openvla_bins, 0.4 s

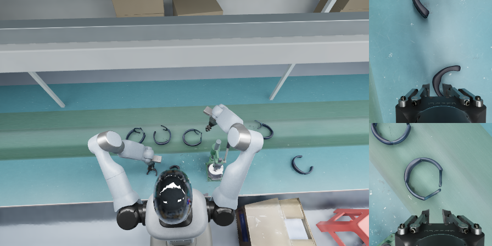R 173 50 1305, -13 39 91, 59 -71 39, 25. L -248 361 1368, -1 54 84, -12 83 -54, 26. Camera 1360, 0 -55 -84

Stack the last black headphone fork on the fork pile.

128 128 128 128 128 128 64 129 128 129 128 128 127 0
